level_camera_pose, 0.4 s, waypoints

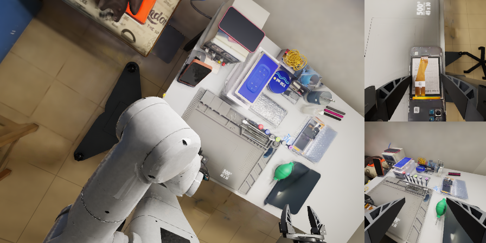R 507 572 -451, 15 60 78, 98 3 -21, 89. L 174 801 -333, 30 94 -18, -52 0 -86, 74. Camera 818, 16 96 -21, 99 -17 0
R627643137515560578598503479089 L544700167530594482448500414074

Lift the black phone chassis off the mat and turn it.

R626643138514561578598504479089 L544699167530594482448500414033
